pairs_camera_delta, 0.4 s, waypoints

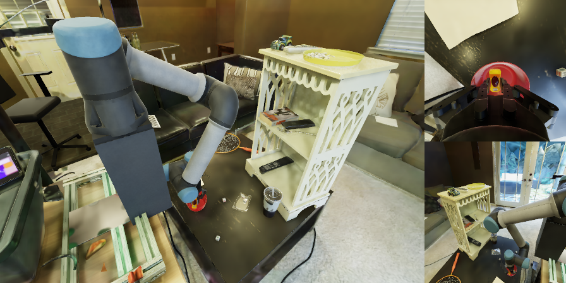R -98 329 1048, -1 88 47, 100 2 -1, 25. Camera 907, -3 -81 -58

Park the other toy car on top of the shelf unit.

position x=+17 y=-129 z=-70 rotation rx=+0.0 ry=-1.7 rz=-1.2 grip=-25
